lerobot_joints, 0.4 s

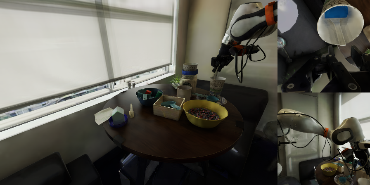R joints -26 1 -4 -110 -3 131 6, 562 -325 163, 27 -18 -94, 55 84 0, 37. Camera 373 545 350, 69 -62 -38, -69 -72 -8
{"j1.pos": -25.5, "j2.pos": 1.4, "j3.pos": -3.9, "j4.pos": -110.3, "j5.pos": -3.2, "j6.pos": 131.2, "j7.pos": 6.5, "grip.pos": 41}

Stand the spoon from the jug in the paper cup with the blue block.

{"j1.pos": -25.2, "j2.pos": -0.9, "j3.pos": -3.9, "j4.pos": -104.5, "j5.pos": -3.2, "j6.pos": 122.4, "j7.pos": 6.3, "grip.pos": 41}
